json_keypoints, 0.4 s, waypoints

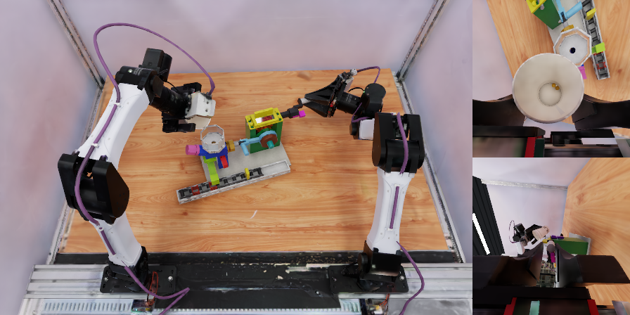R 512 -185 149, 44 90 4, 6 1 -100, 25. L 399 173 215, 24 -50 -83, -93 12 -34, 75. Camera -179 3 955, 51 4 -86, 1 -100 -4
{"right": {"points": [458.8, -293.0, 144.8, 510.2, -185.6, 171.5, 512.8, -185.0, 126.8]}, "left": {"points": [369.9, 232.8, 315.3, 354.7, 179.2, 198.8, 443.3, 167.5, 231.6]}}

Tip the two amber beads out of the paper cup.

{"right": {"points": [458.7, -292.9, 144.8, 510.3, -185.5, 171.2, 512.8, -185.0, 127.2]}, "left": {"points": [367.8, 233.1, 314.7, 355.2, 178.1, 199.7, 438.2, 166.4, 231.0]}}
